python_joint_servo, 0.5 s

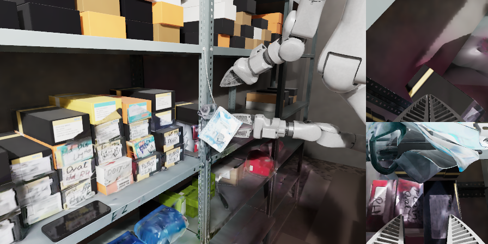R joints -93 -17 -25 -147 -97 -4 11, 429 13 125, 91 41 1, -1 -1 100, 61. L joints -142 23 147 -162 -139 -2 36, 441 35 304, 87 -24 -43, -48 -60 -63, 0. Camera -103 945 397, 62 -74 -24, -77 -64 0
right.servo_j([-1.619, -0.288, -0.438, -2.571, -1.685, -0.062, 0.198])
right.gripper.move(0.061)
left.servo_j([-2.485, 0.409, 2.574, -2.836, -2.421, -0.029, 0.624])
left.gripper.move(0.000)

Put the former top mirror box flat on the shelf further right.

right.servo_j([-1.610, -0.273, -0.411, -2.671, -1.683, -0.068, 0.322])
right.gripper.move(0.092)
left.servo_j([-2.762, 0.743, 2.782, -2.925, -2.263, 0.203, 0.481])
